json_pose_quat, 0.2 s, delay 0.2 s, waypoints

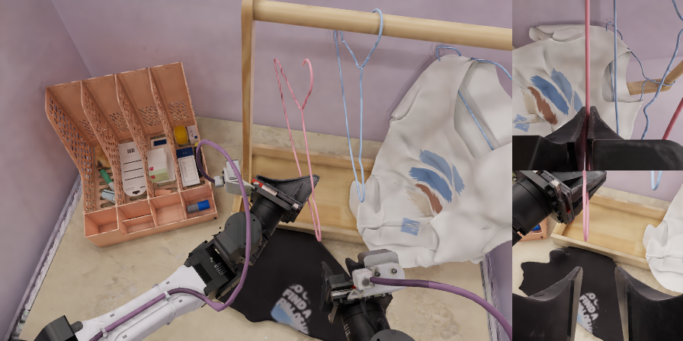R 291 -112 347, 92 29 -27, 30 -95 1, 36. L 450 -56 322, 93 -38 3, -5 -7 100, 3. Camera 144 3 912, 46 7 -88, 16 -99 1
{"right": {"position": [0.291, -0.112, 0.347], "rotation": [0.090, -0.787, -0.125, -0.597], "gripper": 0.036}, "left": {"position": [0.450, -0.056, 0.322], "rotation": [0.578, 0.594, 0.366, 0.424], "gripper": 0.003}}

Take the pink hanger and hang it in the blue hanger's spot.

{"right": {"position": [0.291, -0.113, 0.347], "rotation": [0.091, -0.788, -0.118, -0.597], "gripper": 0.037}, "left": {"position": [0.446, -0.052, 0.336], "rotation": [0.589, 0.580, 0.368, 0.426], "gripper": 0.000}}
